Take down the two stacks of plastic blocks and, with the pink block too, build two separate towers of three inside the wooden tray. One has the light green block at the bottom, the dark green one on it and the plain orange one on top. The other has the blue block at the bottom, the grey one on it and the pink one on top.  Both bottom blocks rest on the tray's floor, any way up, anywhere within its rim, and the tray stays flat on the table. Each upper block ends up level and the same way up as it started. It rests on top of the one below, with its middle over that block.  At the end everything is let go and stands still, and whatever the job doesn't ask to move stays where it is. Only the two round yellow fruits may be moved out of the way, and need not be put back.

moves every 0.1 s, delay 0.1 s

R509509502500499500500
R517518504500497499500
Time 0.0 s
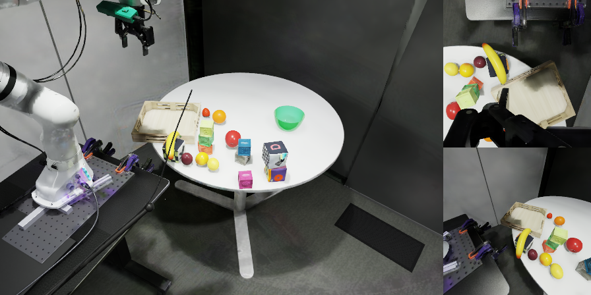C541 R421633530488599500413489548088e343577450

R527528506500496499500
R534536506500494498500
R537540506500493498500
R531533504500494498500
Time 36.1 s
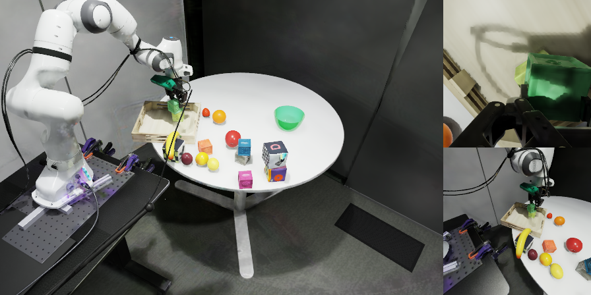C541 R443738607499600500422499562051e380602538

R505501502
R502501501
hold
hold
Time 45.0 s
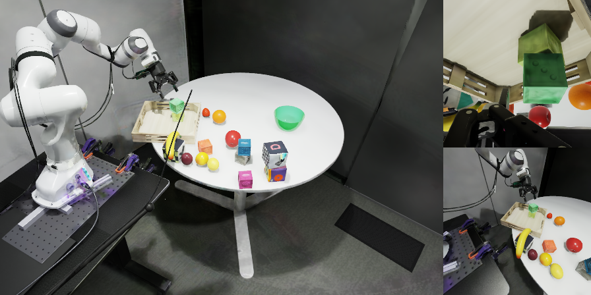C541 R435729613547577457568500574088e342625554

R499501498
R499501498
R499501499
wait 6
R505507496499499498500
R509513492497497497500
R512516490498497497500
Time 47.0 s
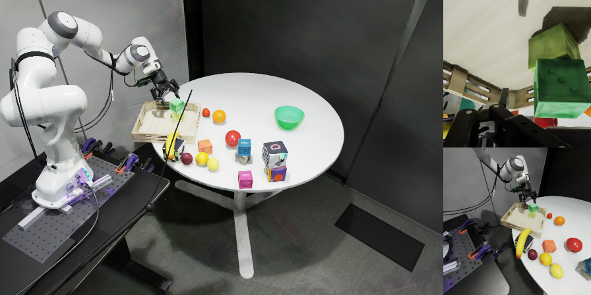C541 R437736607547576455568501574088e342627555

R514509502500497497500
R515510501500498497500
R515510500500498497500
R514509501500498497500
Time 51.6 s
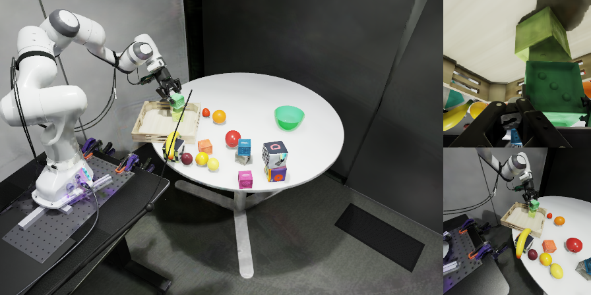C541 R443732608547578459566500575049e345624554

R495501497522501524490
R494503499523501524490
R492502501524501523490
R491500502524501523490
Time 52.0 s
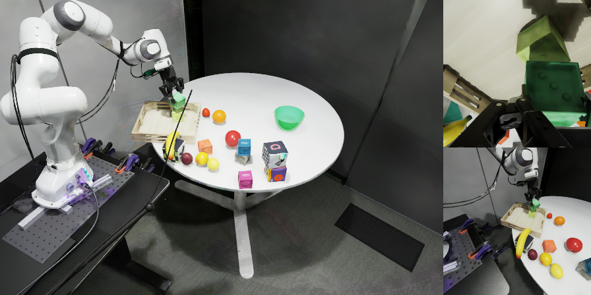C541 R443731607529592473566502575049e354612549

R491499502524501522490
R493499501524501522490
R494499501523502522490
R496499500523502521490
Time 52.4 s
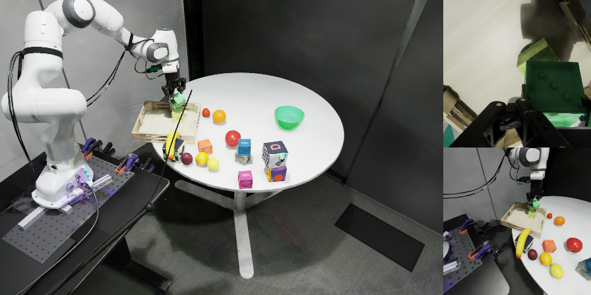C541 R442731608507599492565502576049e365604543

R497499499522502520490
R497500499522502520490
R496501498521503521490
R495501497521503522490
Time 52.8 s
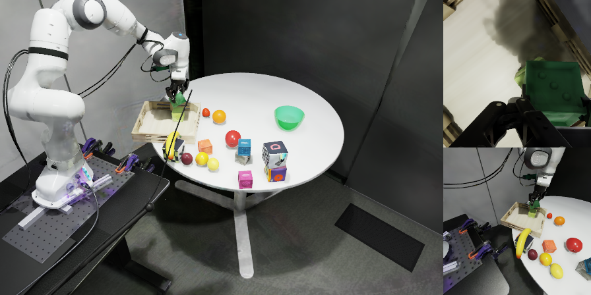C541 R442730609486598513565500576049e377600537

R496501497520503522490
R498501498520503522490
R499501500520503521490
R501502502520503521490
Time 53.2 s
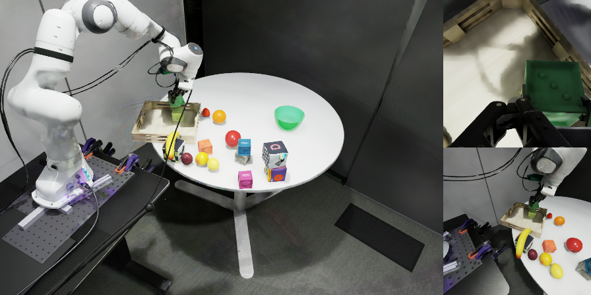C541 R440729607465589530565500576049e387600532

R503505503520503521490
R505509504519504522490
R506519504513504516490
R507526504508504510490
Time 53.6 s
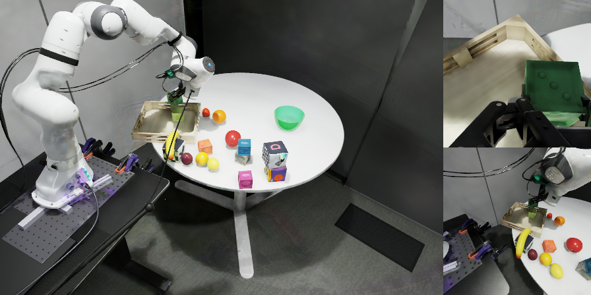C541 R439726607448572546565498576049e396602528

R505530506503504505490
R503528507501504503490
R503526506500504502490
R505524504500504502490
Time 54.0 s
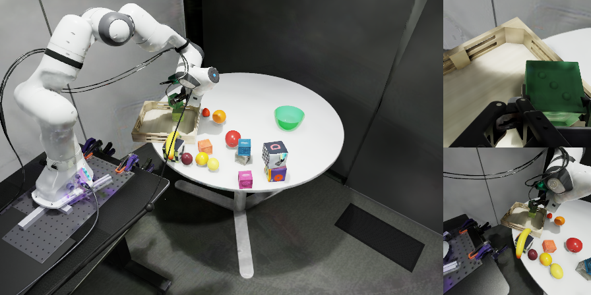C541 R439730607444567549565498576049e401607528

R507524502500504501490
R507525501500504501490
R507524501500505501490
R507521500500505501490
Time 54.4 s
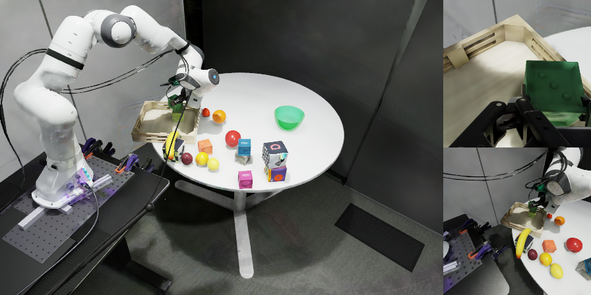C541 R439733608444567548564498577049e402609529

R507519500500505501490
R507517500500505501490
R507516500500505501490
R507515500500505501490
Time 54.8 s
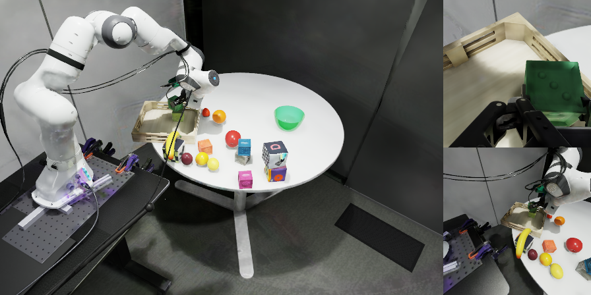C541 R439734608444567549564498577049e402610530

R507515499500504501490
R506512499499503500490
R505507500
R503502501
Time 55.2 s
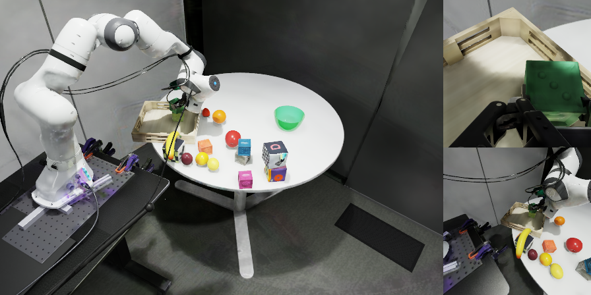C541 R440738608444566551567499574049e403612530

R502499501
hold
hold
hold
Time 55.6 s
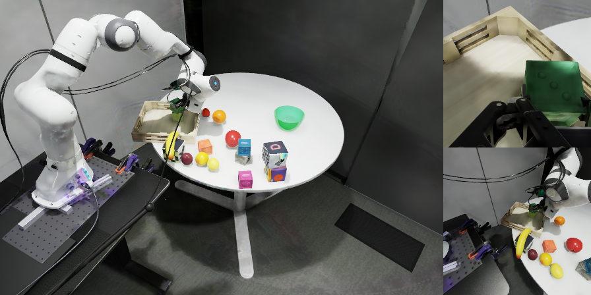C541 R441738608445566551567499574049e404613530

R498500499
R498500499
R498500499
R498499498
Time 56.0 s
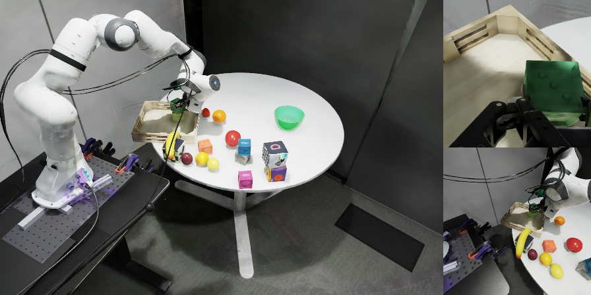C541 R441738608445566551567499574049e403613531

R499499498
R499499498
R498499498
R498499498
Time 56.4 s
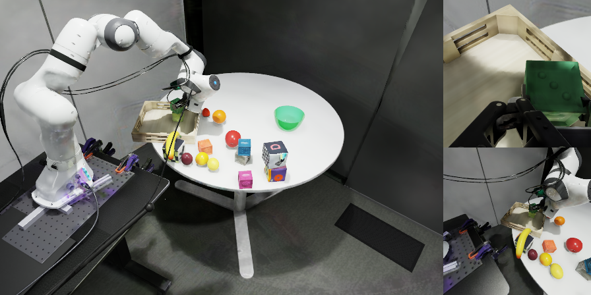C541 R441738608445567551567499574049e403613531

R498499498
R498499498
R498499498
R498499499
R499499499500500500538
R499499499500500500538
R499499499500500500538
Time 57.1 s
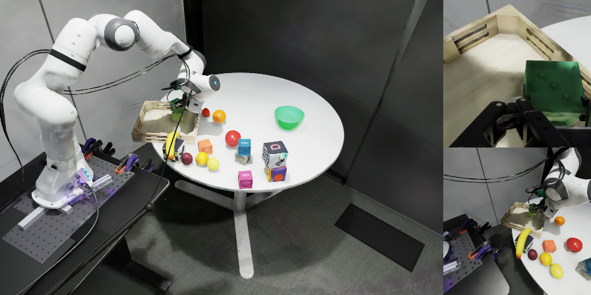C541 R441738608445567550567499574053e403613531

R499498500500500500529
R500497500501500500519
R500497501501500500509
R500498501
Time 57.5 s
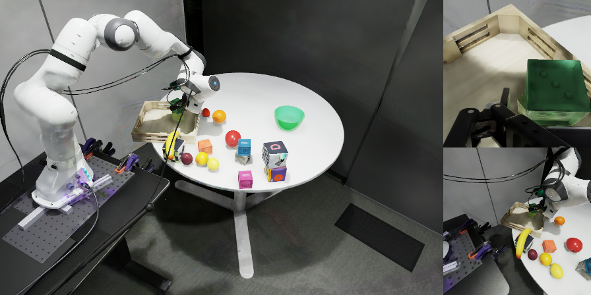C541 R441738608445567550567500574086e403612531

hold
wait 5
R507490495
R513480488
R519470483
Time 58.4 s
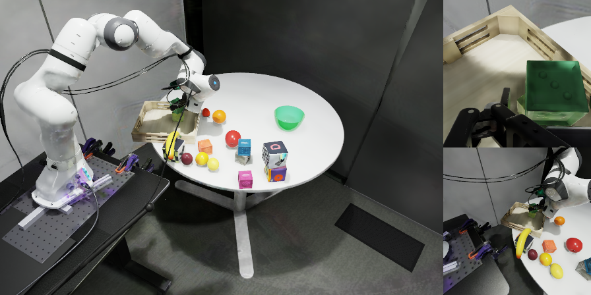C541 R441737608445567551568499574086e403612530

R521464477
R522464469493502497484
R522468463487505494484
R512478471487504495488
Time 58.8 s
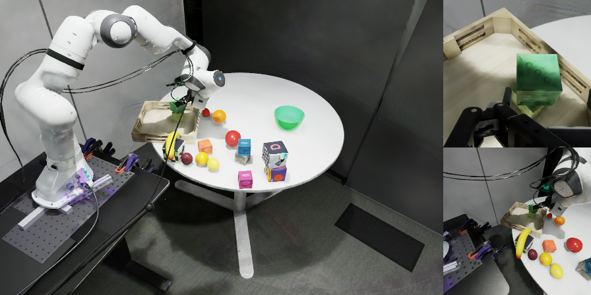C541 R450729603449568553570497571077e403607527

R510484469486505493500
R511490465484506492500
R513495462484506492500
R515495458484506492500
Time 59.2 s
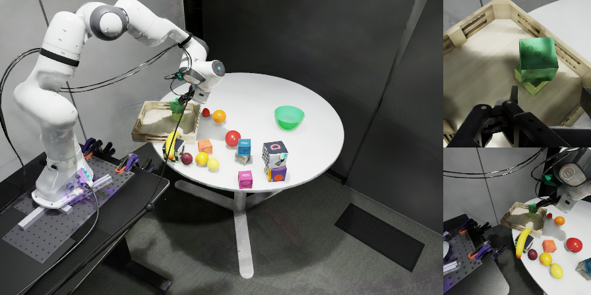C541 R455723594457577548574500567070e399600523

R517495455484507492500
R519496452484507491500
R513496465488505493500
R513498465488505493500
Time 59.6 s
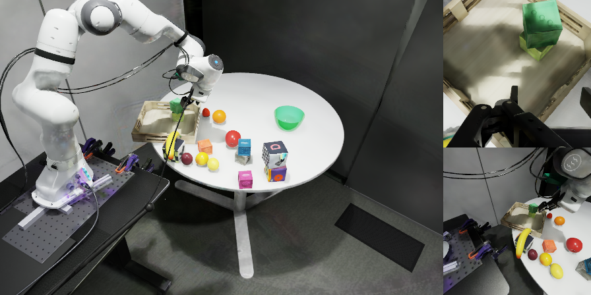C541 R461722582466585540579503561070e395595521

R514500462487505493500
R518502456485506492500
R514501465488505494500
R515503465488505493500
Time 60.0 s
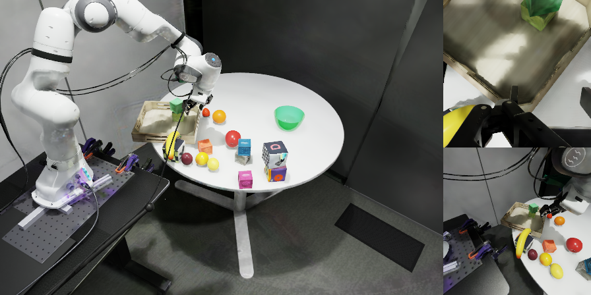C541 R465723572474591533583503556070e393593519

R517505463487506492500
R519508458485506491500
R514505468488504493500
R514508469488505493500
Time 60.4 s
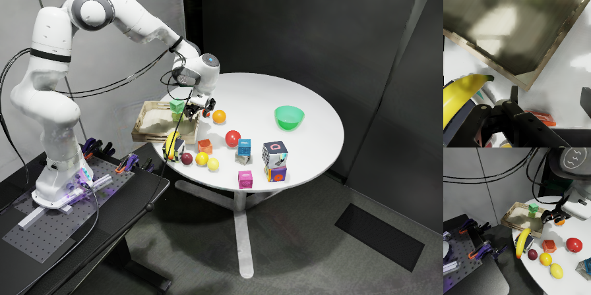C541 R470726561482595525587503549070e391592519

R515511470488505492500
R516513469487506492500
R514511475488504493500
R513513480489504493500
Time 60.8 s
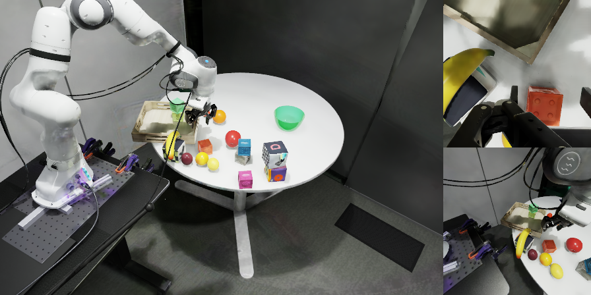C541 R473729552489598517590502544070e391591520

R513514485489503494500
R513515488490502494500
R513514489490502495500
R513512491491501495500
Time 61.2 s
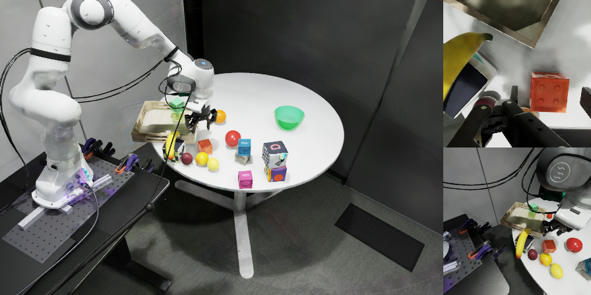C541 R474733548494599511592501539070e390593522

R513510492492501495500
R513508492492501495500
R513507493492501495500
R512507493493500496500
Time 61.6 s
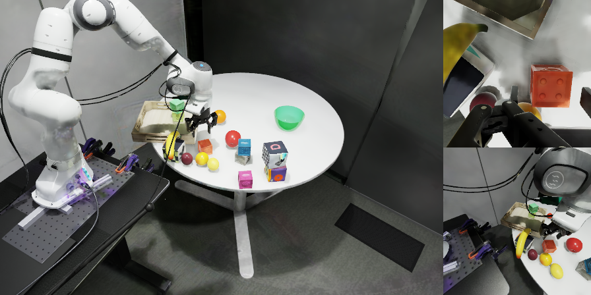C541 R475736545497600507593500537070e390595524

R511505496494500497500
R511503497495499497500
R511500498495499497500
R511499499496499497500
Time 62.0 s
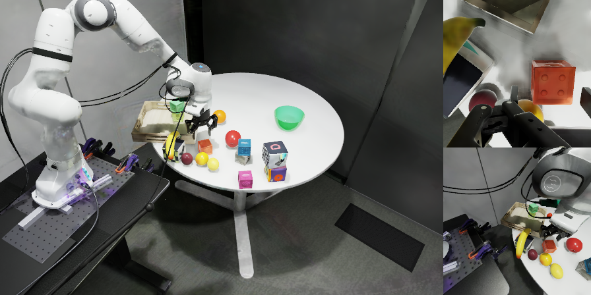C541 R475738544498600504593500536070e390596525

R510499500496498498500
R509499500496498498500
R509500501497499498500
R508500502
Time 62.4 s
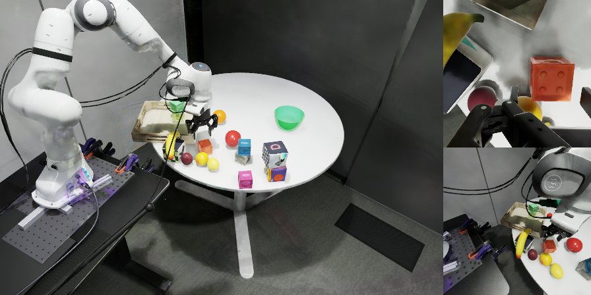C541 R476737543499600502593500536070e390596526

R506501502
R504501501
R503500500
R501500500
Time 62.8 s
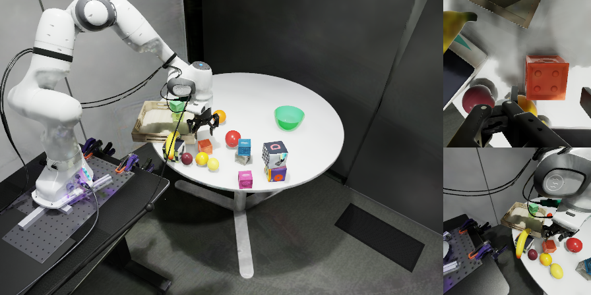C541 R478738544501600501593499537070e390597527

hold
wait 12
R499505501
R499510501
R500520502
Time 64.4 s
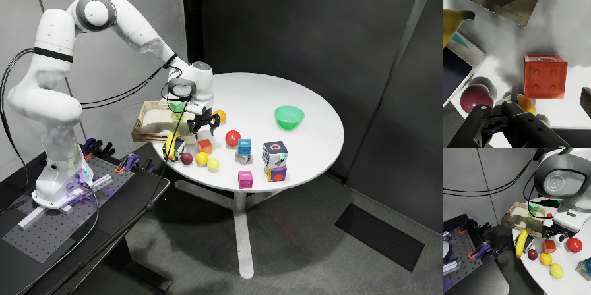C541 R478738544501600501593499536070e390597527

R501528502
R503526502
R506523503
R508520503
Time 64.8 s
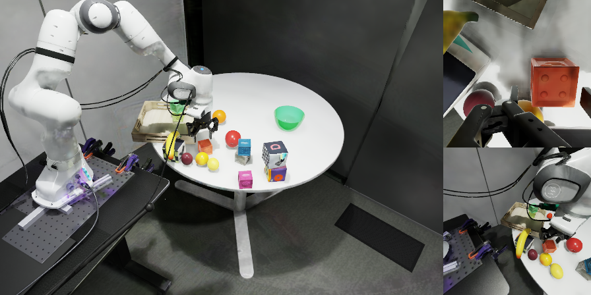C541 R476743543498600500593501536070e392599528

R509518504501499497500
R509517504501498497500
R508517503501498497500
R508518503501498497500
